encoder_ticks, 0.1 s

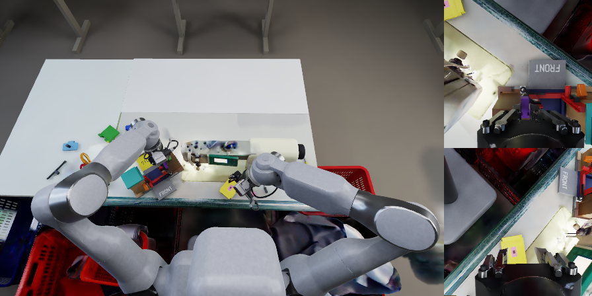R joints -91 -52 71 123 49 -5 -47, 345 -41 208, 9 33 -94, 70 66 29, 44. L joints 92 68 -38 -99 -34 -32 45, 459 271 160, 1 0 -100, -58 81 0, 13. Camera 59 -20 1171, 43 3 -90, 2 -100 -2
1010,1454,2857,3446,2611,1986,1513,44,3090,2822,1616,927,1663,1679,2556,13

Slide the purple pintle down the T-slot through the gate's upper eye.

1010,1454,2857,3446,2611,1986,1513,45,3100,2806,1601,927,1675,1685,2568,0
